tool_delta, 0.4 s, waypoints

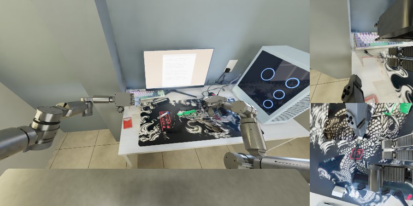R 438 644 517, 17 96 -24, -19 -21 -96, 60, tips -60 -58 142, -75 -125 141, -52 -147 140, -6 -90 64. L -198 611 556, -22 90 38, 82 -4 57, 94, tips -60 62 142, -80 167 130, -58 193 128, -11 105 32. Base. Camera 686, 1 72 69, 100 -1 0

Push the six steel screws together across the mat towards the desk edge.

R504499502500500499501t500500500i500499500 L500500500500500500502t500501500i500499500m500500500r500500500 B500500500
